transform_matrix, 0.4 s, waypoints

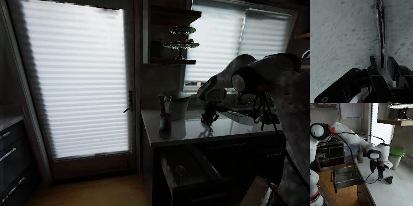R 521 -298 29, -3 -1 -100, 72 69 -3, 24. Camera 57 620 475, 76 -58 -29, -60 -80 3
matrix: -0.688 0.725 -0.035 0.521 0.725 0.688 -0.005 -0.298 0.020 -0.029 -0.999 0.029; gripper: 0.024

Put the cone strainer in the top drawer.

matrix: -0.702 0.713 -0.001 0.528 0.713 0.702 -0.004 -0.303 -0.002 -0.003 -1.000 0.016; gripper: 0.022
